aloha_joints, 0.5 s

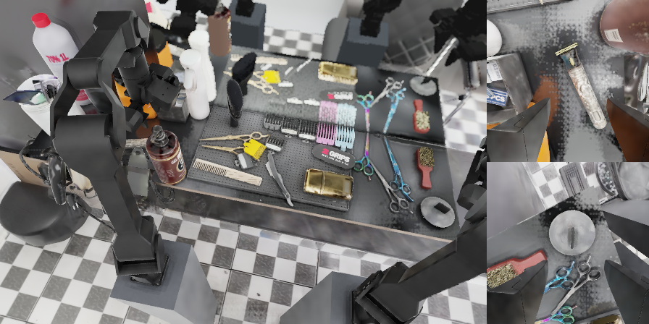R joints -34 97 80 -73 0 82, 252 -402 125, 0 0 -100, -90 44 0, 51. L joints 15 105 87 -73 0 115, 326 317 117, -1 1 -100, -98 18 1, 50. Camera -119 13 709, 52 8 -85, 18 -98 1
[0.258, 1.827, 1.523, -1.273, -0.007, 2.005, 0.58, -0.599, 1.697, 1.396, -1.272, -0.001, 1.427, 0.59]

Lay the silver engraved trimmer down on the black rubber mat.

[0.247, 1.873, 1.273, -0.976, -0.007, 2.029, 0.57, -0.599, 1.697, 1.396, -1.272, -0.001, 1.427, 0.59]
